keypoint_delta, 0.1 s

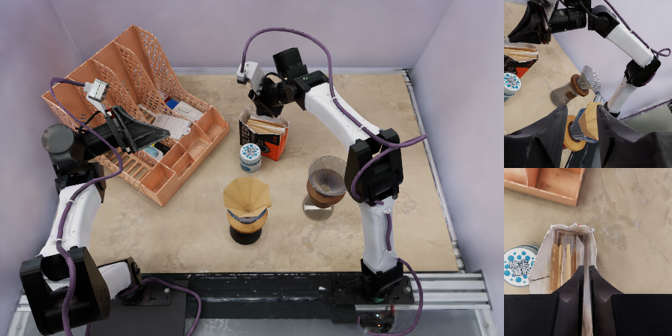R 22 811 638, -64 69 33, 36 -12 93, 6. L -193 639 443, 88 -6 47, 25 -78 -57, 34. Camera 966, 0 88 48, 100 0 0

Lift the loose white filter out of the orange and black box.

R501502501501501505498502497 L500500500501497497499504503
